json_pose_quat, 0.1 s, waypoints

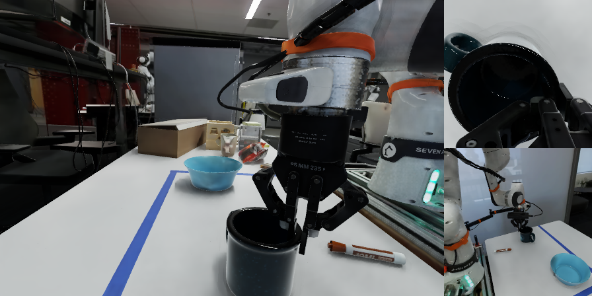R 371 226 85, 0 1 -100, -85 53 1, 12. Camera 500 466 258, -9 -97 -22, -100 8 6
{"arm": {"position": [0.371, 0.226, 0.085], "rotation": [0.001, -0.484, 0.875, 0.004], "gripper": 0.012}}

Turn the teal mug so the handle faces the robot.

{"arm": {"position": [0.377, 0.233, 0.102], "rotation": [0.001, -0.382, 0.924, 0.000], "gripper": 0.000}}
